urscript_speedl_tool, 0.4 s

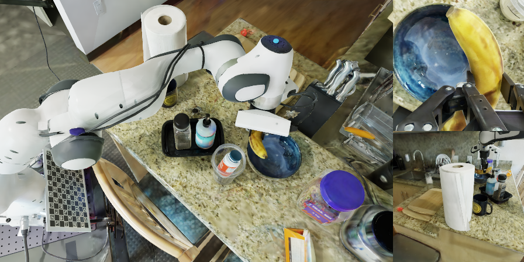R 211 750 382, 7 98 -16, -95 12 30, 35. Camera 887, 2 89 46, 100 -2 0

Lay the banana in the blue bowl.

speedl(in_tool([0.027, -0.057, 0.091, 0.14, 0.06, -0.13]), a=5)
rq_move(153)
